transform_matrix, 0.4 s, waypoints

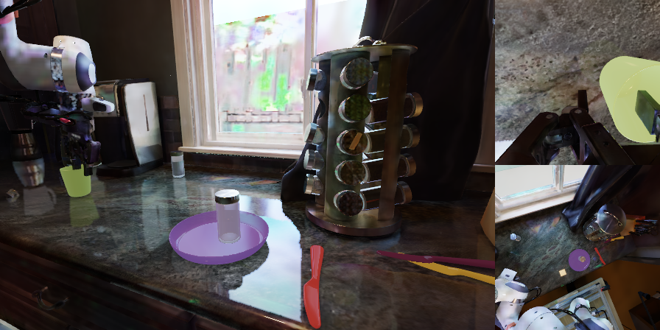R 425 347 81, -1 14 -99, 4 99 14, 45. Camera -36 -393 252, 88 41 -23, 42 -91 -3
matrix: -0.999 0.043 -0.008 0.425 0.041 0.990 0.136 0.347 0.014 0.136 -0.991 0.081; gripper: 0.045

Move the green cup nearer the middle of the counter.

matrix: -0.999 0.034 0.003 0.428 0.034 0.992 0.122 0.347 0.001 0.122 -0.993 0.077
